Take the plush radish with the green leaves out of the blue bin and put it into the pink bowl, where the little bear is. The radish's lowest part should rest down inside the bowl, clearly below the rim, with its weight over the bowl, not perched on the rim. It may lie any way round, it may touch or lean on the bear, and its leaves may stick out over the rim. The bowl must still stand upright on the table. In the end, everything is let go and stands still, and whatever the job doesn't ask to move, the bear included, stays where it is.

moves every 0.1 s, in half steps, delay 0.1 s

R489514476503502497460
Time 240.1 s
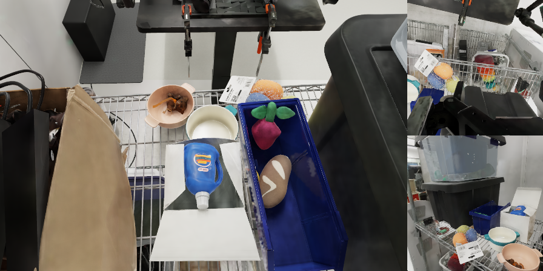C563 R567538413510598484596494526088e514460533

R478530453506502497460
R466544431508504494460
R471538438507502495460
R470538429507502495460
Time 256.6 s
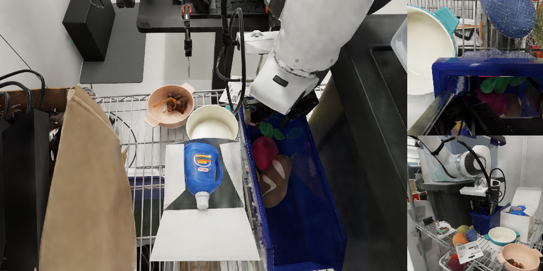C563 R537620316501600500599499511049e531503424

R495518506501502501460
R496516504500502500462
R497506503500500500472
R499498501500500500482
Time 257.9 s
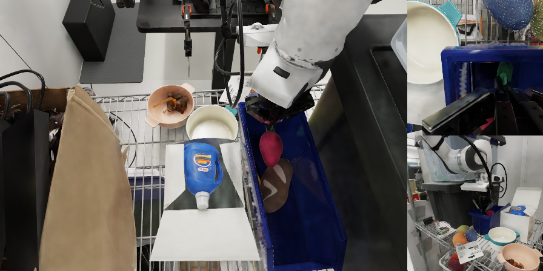C563 R534611314502600498600498509001e529498426

R484352526509496470499
R476364532511502470499
R472382537513510471499
R477416533512512475499
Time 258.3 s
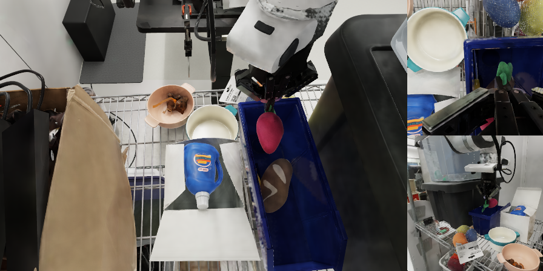C563 R528592315512599500599488505001e524491429

R484442529510510480499
R502466524508506483499
R514478521508502486499
R522482517507500487499
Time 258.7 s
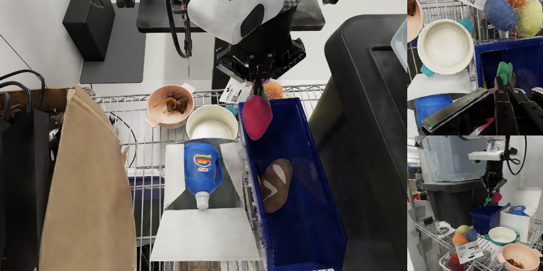C563 R523587317516599502599484500001e520488431

R523482516505500488499
R522482515505500488499
R519482515504500490499
R513482512502498491499
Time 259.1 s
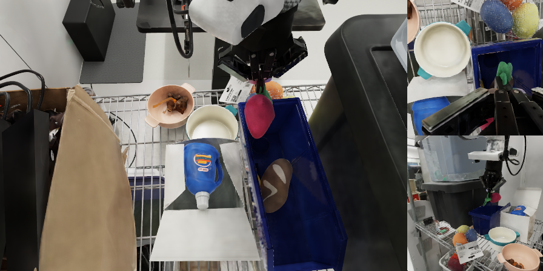C563 R525586318518598503598482499001e520487431

R507486507501498493499
R503492506
hold
R499504501
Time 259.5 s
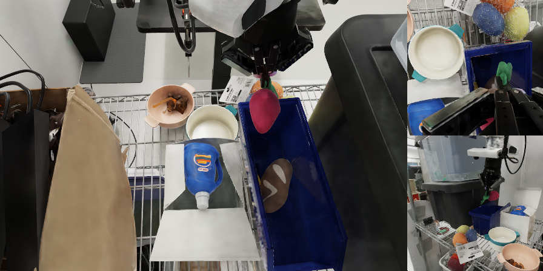C563 R526584319521598504598479499001e520487432

R499504501
R501504501
R501504501
R500504500
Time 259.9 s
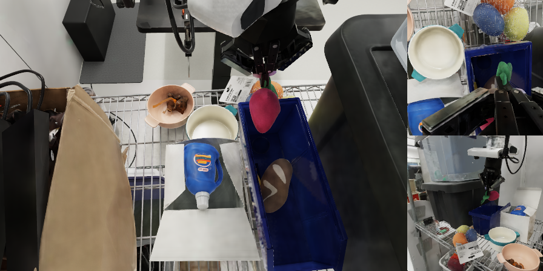C563 R527584319521598504598479500001e519487432

R499504501
hold
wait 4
R474504511504512493499
R449508526508524486499
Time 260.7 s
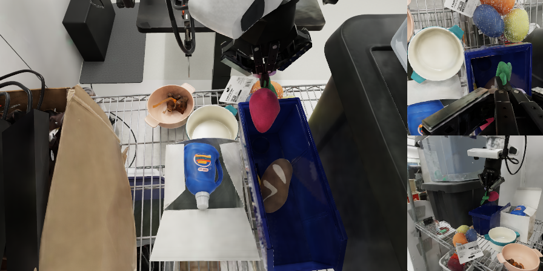C563 R526585319522597504598478499001e518487432

R445508528509526484499
R431508540512530481499
R433506547515534478499
R449502543512528481499
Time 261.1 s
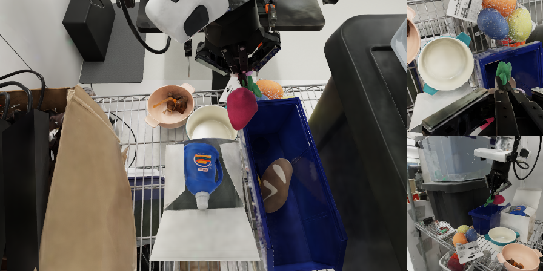C563 R516588323532595504594469485001e513486433

R447502546513530480499
R447504549516534477499
R459502541515528481499
R452510543516530480499
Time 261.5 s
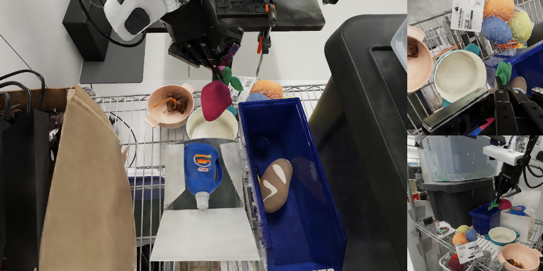C563 R506589329543590504586460469001e507485434

R448516545517534478499
R460514537515530481499
R455524537516530480499
R452532537516532480499
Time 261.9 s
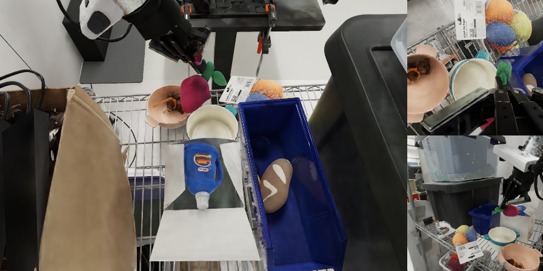C563 R498592334552585502577454455001e501485435

R456534533516530480499
R450544533516530480499
R450550530517530478499
R453550527516530480499
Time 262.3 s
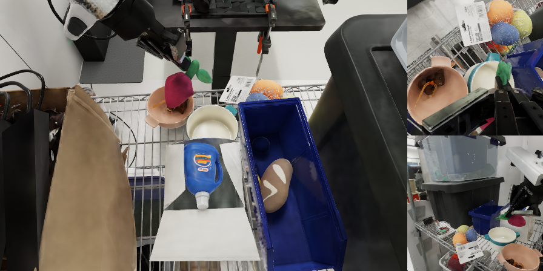C563 R490598339561579498564449442001e496487436

R468538517514522485499
R477532514512518487499
R483524509512516490499
R485522508512514490499
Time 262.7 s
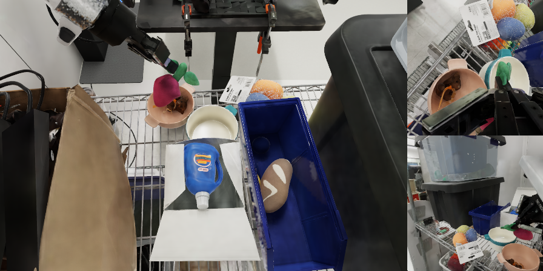C563 R484603343566575495554448434001e491490435

R485522508512514490499
R485520508509512490499
R489516503508510491499
R490514502510508493499
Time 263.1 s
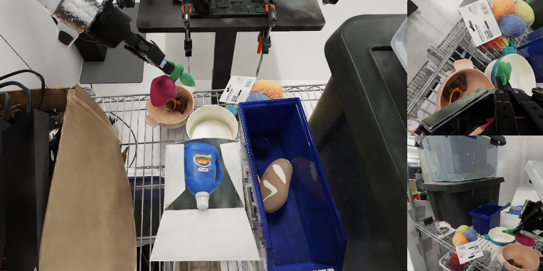C563 R482606344568573493549447430001e489491435

R490512502508508494499
R490514502508508494499
R489514500510508493499
R492512500508508494499
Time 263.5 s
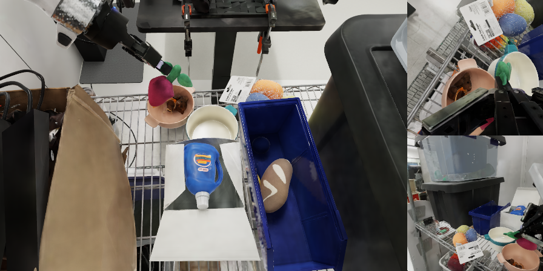C563 R480607345569572492546447428001e488492435

R494508497507506495499
R497506494507504495499
R500504494506502497499
R500504494506502497499
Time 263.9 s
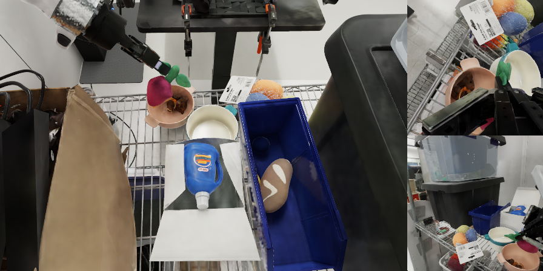C563 R480608346570571491544447428001e487493435

R500504494506502497499
R498504493506502497499
R497504494
R496502496
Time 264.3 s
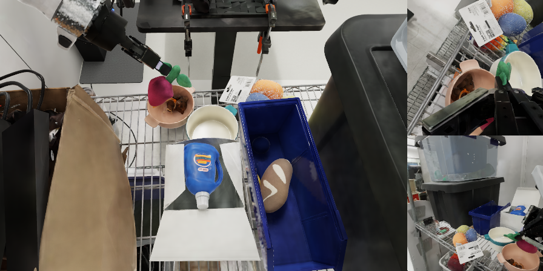C563 R480608345571570492543448426001e487494435

R496502499
hold
hold
hold
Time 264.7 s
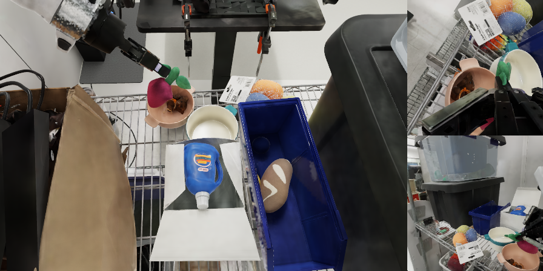C563 R480608345571570492543448426001e486495434

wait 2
R503510503499498501499
R506520505499496504499
R509528505497494506499
R510536507496492507499
R510540504495490509499
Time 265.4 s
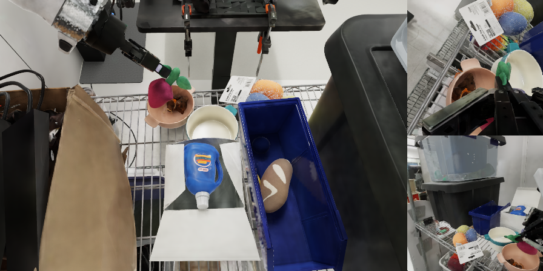C563 R481610345571570493543449426001e486496434

R509540502493490510499
R506538503493492510499
R504534501493492510499
R503532503493492510499
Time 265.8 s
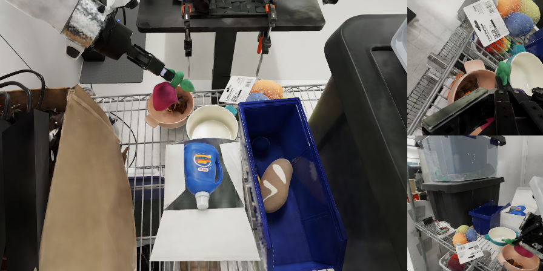C563 R482614346571570494545448428001e487497433

R501528501493494510499
R501526501495494512499
R501524501496494510499
R501520501496494510499
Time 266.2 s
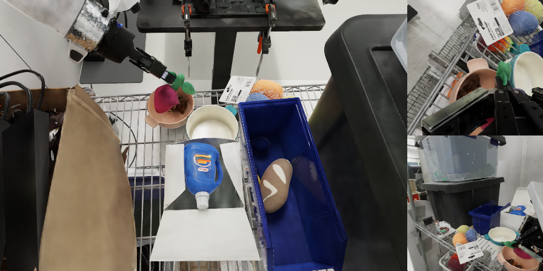C563 R482616346571571495547448429001e487498432

R500518503496494510499
R499516501496496510499
R497516503496496510499
R497516503495496509499
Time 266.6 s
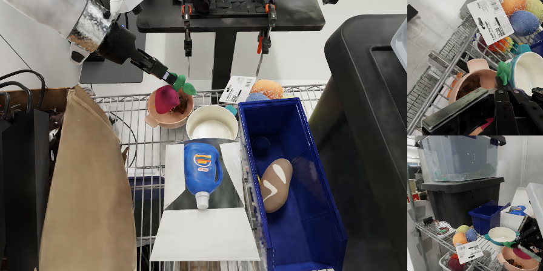C563 R482617346570571495548448429001e487498432

R500514506496496507499
R503508506
R503502506
R502498504
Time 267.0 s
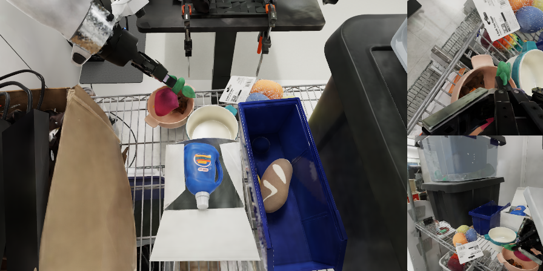C563 R482619346568573495551449431001e488498432

R500494503
R499492504
R500492503
R500492503
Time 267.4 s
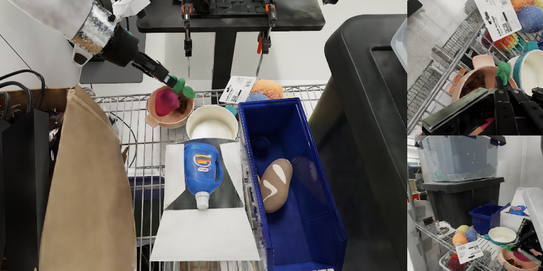C563 R482619346567574495551449431001e488498432

R500494503
hold
hold
hold
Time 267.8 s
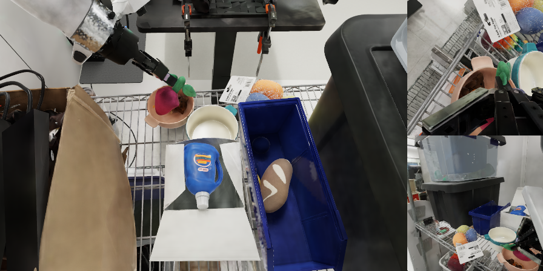C563 R483618346567574495551448431001e488497432

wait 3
R499506499501500493499
R499512499501500487499
R499514499501500484499
R500516497501500482499
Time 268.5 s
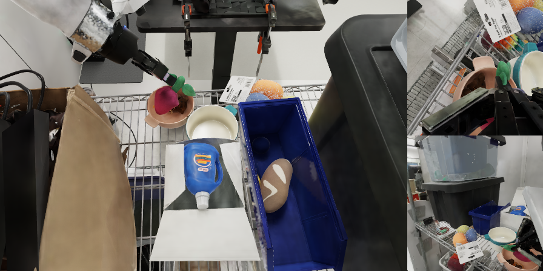C563 R482619347568573494550448430001e487498432

R502518491501498479499
R502514486499498480499
R503512481499500480499
R503508479498500485499
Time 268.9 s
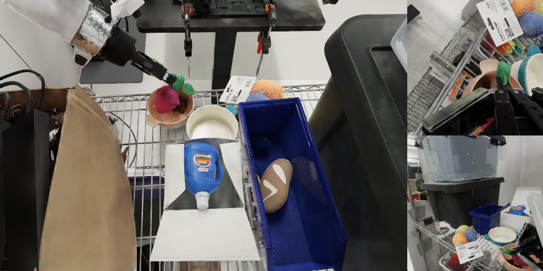C563 R482621349572569495547446430001e484501432

R505504477498500487499
R506500479497500489499
R506498479497500489499
R506498481497500489499
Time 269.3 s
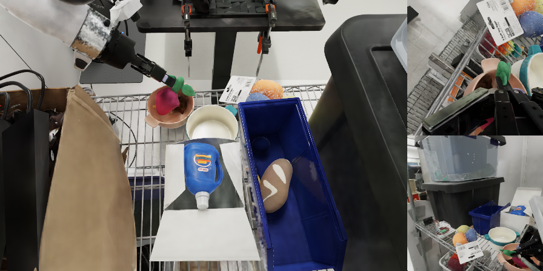C563 R482622349573568495547446430001e483503432

R506498481498500490499
R502500483498500490499
R499500483497500494499
R497498486
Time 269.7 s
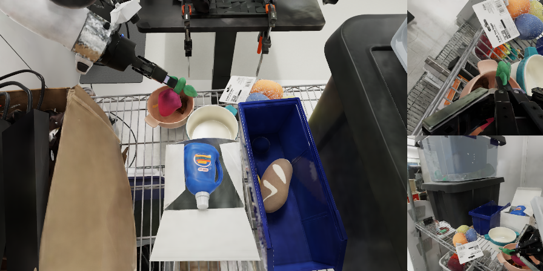C563 R483622347576565495544443430001e483505431

R497496492
R500496497
R501496501
hold
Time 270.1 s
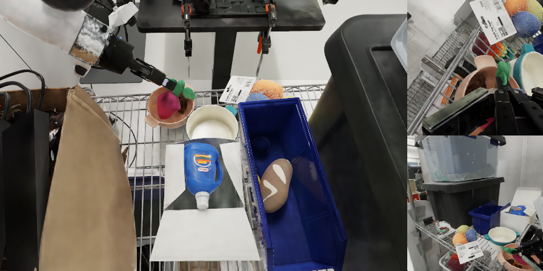C563 R482622346576564495544442431001e482506431

R503498503
R503498503
R502498504
R502498504
R502498504
R502498504
R502498504
R502498504
R502498504
R502498504
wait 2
R499498501501500501540
R500500500501500501540
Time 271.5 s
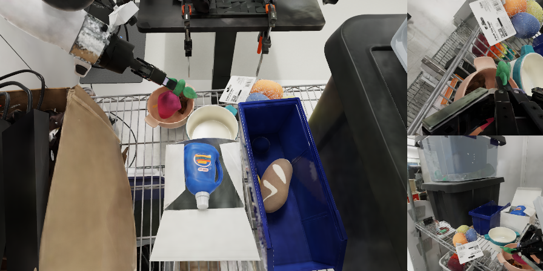C563 R482621346576564495544442431003e482506431

R500502500501500501540
R500502500501500501537
R500504500501500501528
R500502500501500501518
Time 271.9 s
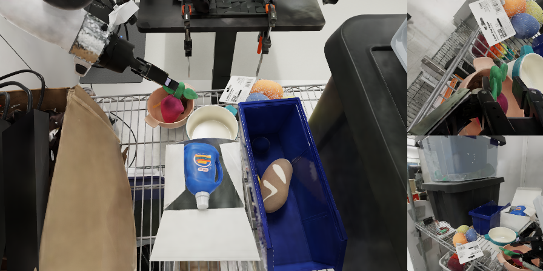C563 R483621346576564495544442431041e482505431

R497502500501500501508
hold
R497502500
R497502500
R497502500
R497502500
hold
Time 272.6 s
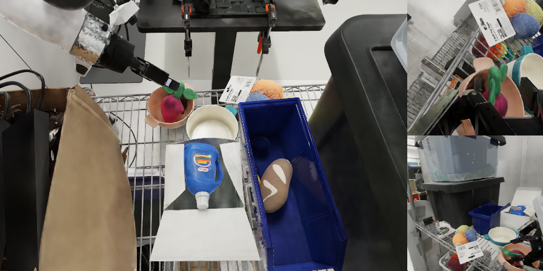C563 R482621346576564495544443431050e482505431

hold
R492498500
R486492501
R475474501
R463456502
R459428503
R459402503
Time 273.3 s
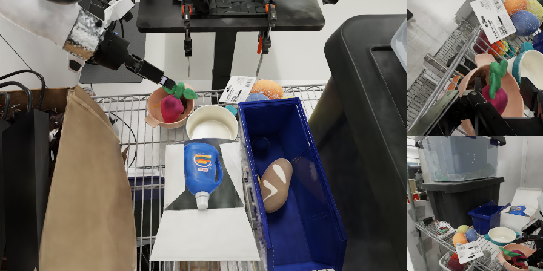C563 R478618346575566494545444430050e482503432

R466378504
R475362504
R486396506
R493438507
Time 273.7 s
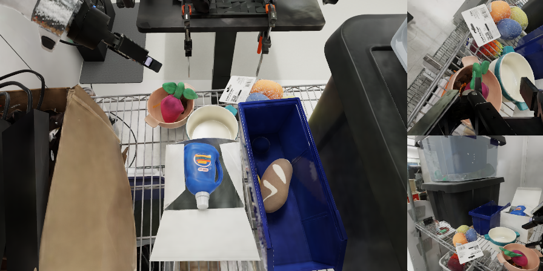C563 R474600346575566494544443431050e482497435

R500478508
R503500511503498494500
R503506511503498494500
R503504511503498494500
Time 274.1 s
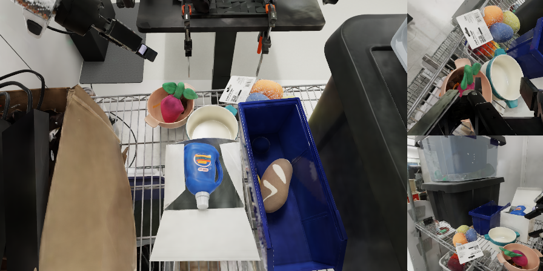C563 R474596346575566494544443430050e482494437

R500502506
R500502503
hold
R498500496
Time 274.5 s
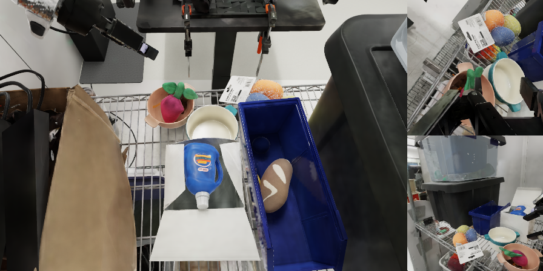C563 R474597347576565495544444430050e482495437

R500498494
R498498496
R497498494
R497500494
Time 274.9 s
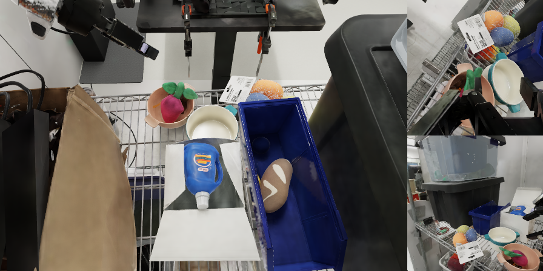C563 R474597347576564495543443430050e482495437

R497500497
hold
hold
hold
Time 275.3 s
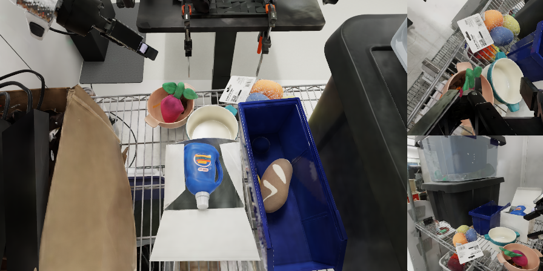C563 R474597347576565495544443430050e481495437

hold
hold
hold
hold
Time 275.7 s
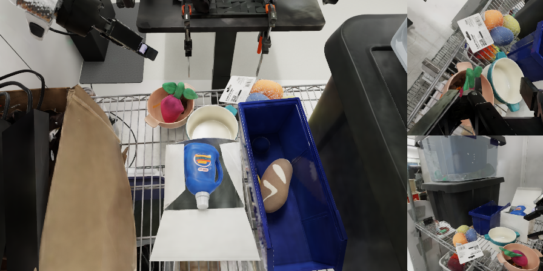C563 R474597347576565495544443430050e481495437

hold
hold
hold
hold
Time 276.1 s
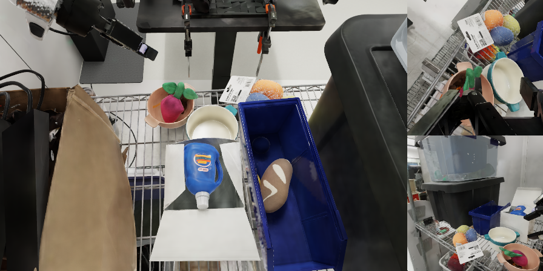C563 R474597347576565495544443430050e481495437

hold
hold
hold
hold
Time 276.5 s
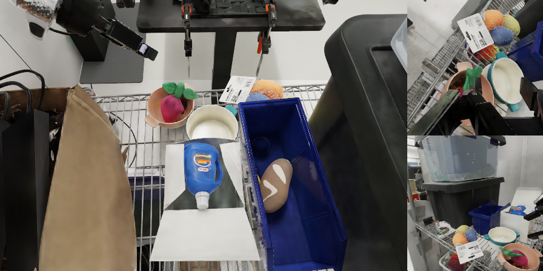C563 R474597347576565495544443430050e481495437

done
